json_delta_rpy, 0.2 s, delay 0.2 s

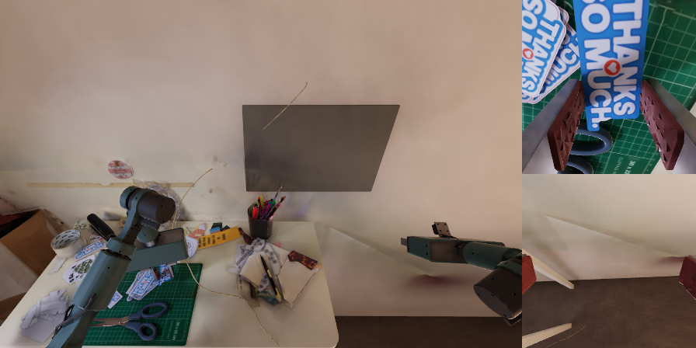R 573 -421 151, 72 -3 -70, -5 -100 -1, 86. L 545 268 53, 0 0 -100, 26 -96 0, 31. Base. Camera 157 1 678, 81 0 -59, 0 -100 0

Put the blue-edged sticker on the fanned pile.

{"left": {"position": {"x": -6.7, "y": 30.1, "z": -10.0}, "rotation": {"roll": 0.1, "pitch": 0.2, "yaw": -14.3}, "grip": 0.28}}
